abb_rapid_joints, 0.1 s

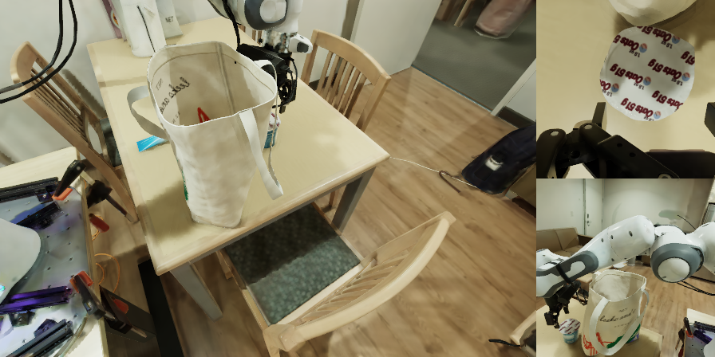R joints 23 59 -14 -65 11 112 -10, 693 164 117, -18 -9 -98, -35 94 -2, 88. Camera 358 -417 605, 31 54 -78, 87 -49 1
MoveAbsJ [23.0,59.2,-14.1,-65.5,10.9,112.3,-9.7], vmax, fine, tool0;
g_MoveTo 87.9;

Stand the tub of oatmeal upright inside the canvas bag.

MoveAbsJ [20.6,64.6,-13.4,-57.5,12.4,110.5,-8.3], vmax, fine, tool0;
g_MoveTo 87.7;
